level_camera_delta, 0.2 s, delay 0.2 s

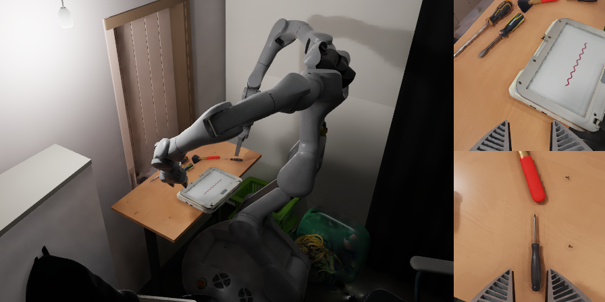R 56 1242 1813, -17 99 4, 19 0 98, 33. L -200 1122 1390, 6 84 54, 99 0 -12, 42. Camera 1308, 0 56 83, 100 0 0

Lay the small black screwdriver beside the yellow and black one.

R500504502500501500502 L500500500500500500501
